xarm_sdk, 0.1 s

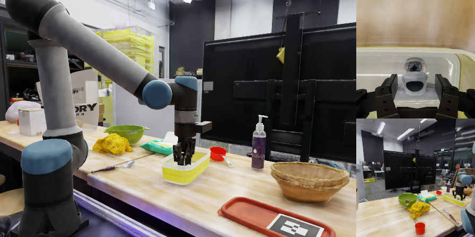R 326 -247 41, 0 1 -100, -100 0 0, 50. Camera -390 -574 308, 89 44 -13, 45 -90 2
arm.set_servo_cartesian([325.7, -247.4, 40.6, -179.8, 0.4, -90.1])
arm.set_gripper_position(496)

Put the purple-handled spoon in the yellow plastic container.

arm.set_servo_cartesian([325.5, -245.4, 87.6, -179.8, 0.3, -90.1])
arm.set_gripper_position(497)
